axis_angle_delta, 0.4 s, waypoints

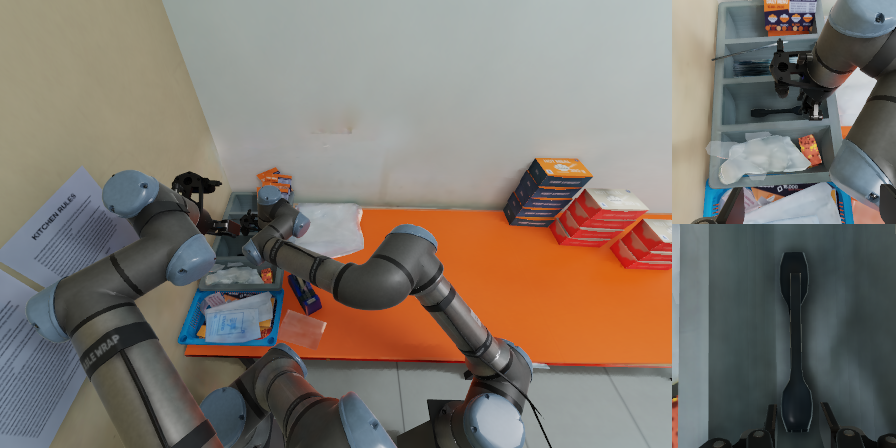R 577 332 58, 0 19 -98, 100 2 0, 32. L 374 361 409, 46 -3 -89, -2 -100 2, 88. Camera -80 46 975, 66 1 -75, 2 -100 0

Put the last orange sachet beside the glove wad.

right position: 0.1 -1.4 4.9; rotation: -0.81 0.58 0.07 0.2; gripper: 5.4
left gripper: 8.8
